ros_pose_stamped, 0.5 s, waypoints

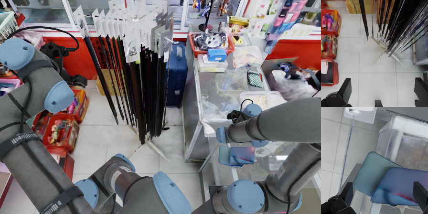R 355 -421 156, 0 0 -100, 25 -97 0, 83. L 371 365 614, 45 -2 -89, 0 -100 2, 87. Camera -134 36 1196, 57 -2 -82, -1 -100 2
right_pose: {position: {x: 0.3551, y: -0.4211, z: 0.1563}, orientation: {x: 0.992, y: 0.127, z: -0.002, w: 0.001}}
right_gripper: {position: 0.0832}
left_pose: {position: {x: 0.3708, y: 0.3651, z: 0.6140}, orientation: {x: 0.973, y: 0.004, z: 0.232, w: 0.009}}
left_gripper: {position: 0.0870}

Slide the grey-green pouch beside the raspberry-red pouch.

right_pose: {position: {x: 0.3813, y: -0.4131, z: 0.0408}, orientation: {x: 0.991, y: 0.131, z: -0.034, w: 0.004}}
right_gripper: {position: 0.0837}
